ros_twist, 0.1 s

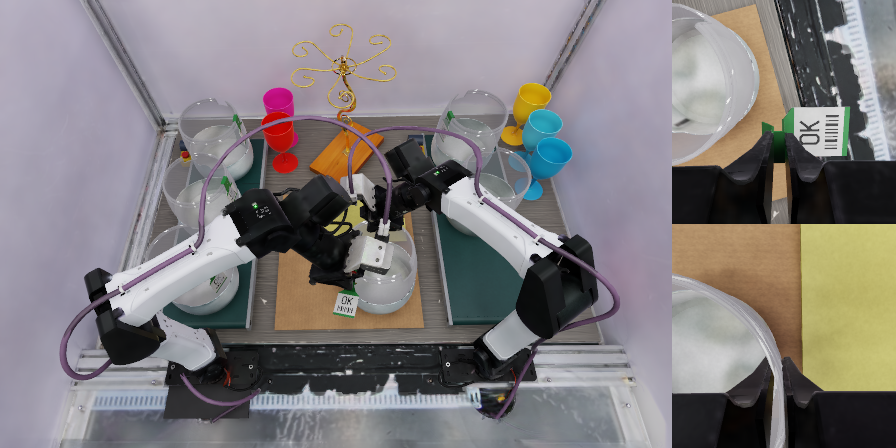R 269 -51 168, 5 67 -74, 100 -2 5, 8. L 102 -3 262, -20 -64 -74, -97 25 4, 8. Camera -169 8 955, 49 2 -87, -1 -100 -2

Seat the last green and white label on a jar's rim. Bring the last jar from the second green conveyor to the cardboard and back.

right_twist: {linear: {x: -0.010, y: -0.005, z: -0.053}, angular: {x: -0.04, y: 0.06, z: 0.01}}
right_gripper: {position: 0.000}
left_twist: {linear: {x: 0.068, y: -0.080, z: -0.050}, angular: {x: -0.03, y: -0.05, z: 0.09}}
left_gripper: {position: 0.000}
